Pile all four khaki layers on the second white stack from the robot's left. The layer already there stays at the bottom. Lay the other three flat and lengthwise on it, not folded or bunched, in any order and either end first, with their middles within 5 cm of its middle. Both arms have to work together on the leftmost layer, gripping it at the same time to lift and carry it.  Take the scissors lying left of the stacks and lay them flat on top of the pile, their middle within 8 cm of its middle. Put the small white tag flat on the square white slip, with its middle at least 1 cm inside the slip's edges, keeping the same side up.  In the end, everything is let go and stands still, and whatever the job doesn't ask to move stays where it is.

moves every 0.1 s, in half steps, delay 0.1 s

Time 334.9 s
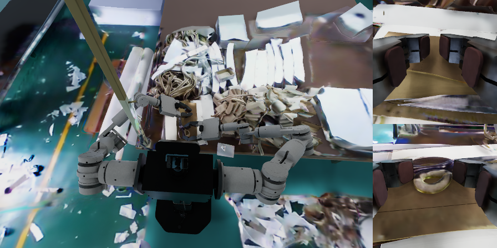C563 R496837406414549512513500599057e655742361 L507836449579561509512499401026e372784375

L500506500
L500504500
L500504500
L500504500
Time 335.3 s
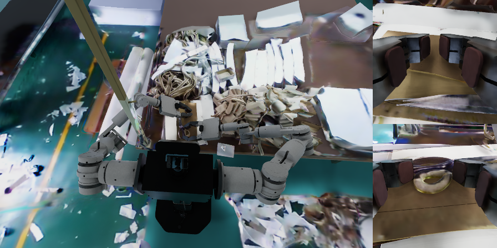C563 R496837406414549512513500599057e655742361 L507837449579561509512499401025e372784375

L500504500
L500504500
L500506500
L500506498
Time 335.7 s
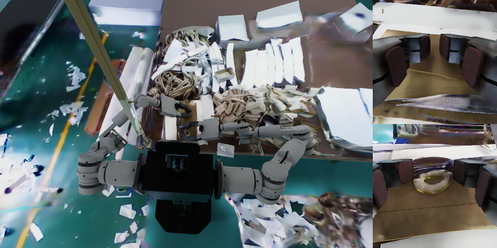C563 R496837406414549512513500599057e655742361 L507838449579561509512500401025e372784375

L500500500
hold
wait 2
R500496498 L500502500
R498490498
